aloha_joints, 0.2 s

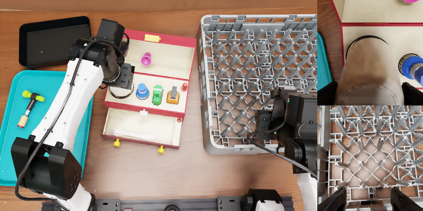R joints -3 53 55 -61 -1 0, 236 -266 215, 55 -3 -83, -6 -100 0, 41. L joints -14 103 93 -67 0 -5, 374 148 180, 22 -6 -97, -18 -98 2, 62. Camera 32 36 907, 33 -1 -94, -2 -100 1
[-0.249, 1.791, 1.621, -1.167, -0.008, -0.080, 0.71, -0.061, 0.923, 0.958, -1.062, -0.010, -0.008, 0.47]

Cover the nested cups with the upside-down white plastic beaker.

[-0.247, 1.793, 1.616, -1.159, -0.008, -0.080, 0.66, -0.061, 0.923, 0.958, -1.062, -0.010, -0.008, 0.48]
